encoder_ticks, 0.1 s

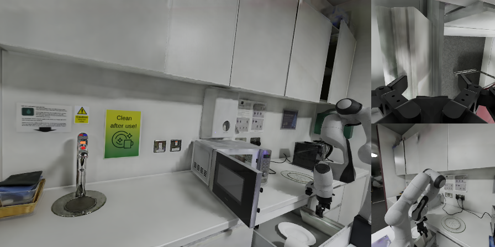R joints -43 39 43 -163 -104 128 57, 213 12 -75, 0 -43 -90, 0 -90 43, 85. Camera -194 1327 489, 84 -53 -10, -52 -85 10
1558,2489,2541,199,868,3499,2701,85

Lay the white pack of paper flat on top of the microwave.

1440,2449,2482,184,736,3645,2647,85
